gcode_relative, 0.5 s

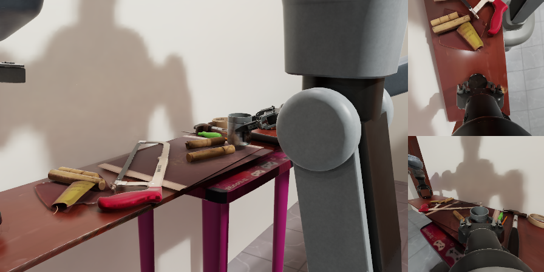R 319 -138 62, 80 49 -34, 52 -85 0, 66. L 378 523 21, 0 1 -100, -99 14 0, 71. Camera -256 751 296, 60 -76 -24, -79 -62 0

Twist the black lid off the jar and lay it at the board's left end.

T1 G91 G1 X-0.7 Y-0.1 Z-7.8 A0.0 B0.0 C0.0 S24.2
T2 G91 G1 X-0.1 Y-0.3 Z-12.3 A0.0 B0.1 C0.0 S30.1
